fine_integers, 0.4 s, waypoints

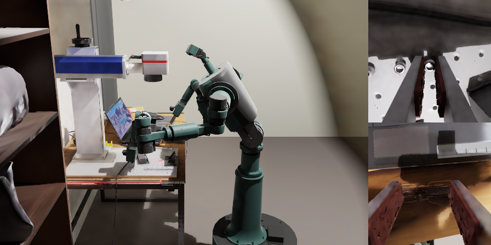R 536 -234 101, 49 0 -87, 0 -100 0, 36. L 637 273 36, 17 -11 -98, 6 -99 12, 7. Base. Head 17 64. Camera 105 1826 855, 16 -93 -34, -99 -17 0
53595,-23413,10061,-30340,82,-8027,3552,63664,27276,3633,30104,1100,2550,729,0,0,0,3001,11190

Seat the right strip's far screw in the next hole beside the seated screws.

53529,-23375,10038,-30406,27,-7882,3493,63914,27145,3614,30841,1295,1377,0,0,0,0,2993,11181
